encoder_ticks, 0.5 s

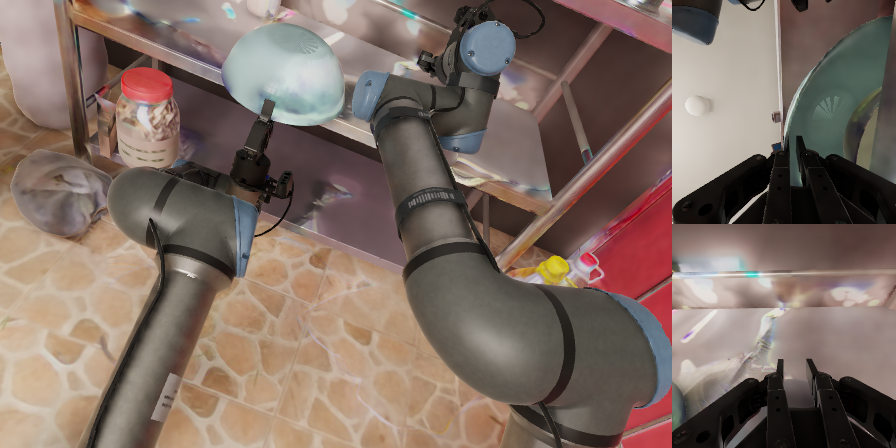R joints -70 -127 -55 -34 75 10, 925 -127 588, 82 2 -57, 3 -100 1, 27. L joints -85 -165 -53 110 89 87, 717 170 490, 31 1 95, 95 3 -31, 10. Camera -5 9 998, 70 -5 -72, 24 -92 30
1252,609,1420,1656,2902,2159,27,1076,176,1443,3295,3058,3033,10

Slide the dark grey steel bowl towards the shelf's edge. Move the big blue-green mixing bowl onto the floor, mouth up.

1252,609,1420,1656,2902,2159,27,1079,288,1280,3347,3057,3030,0
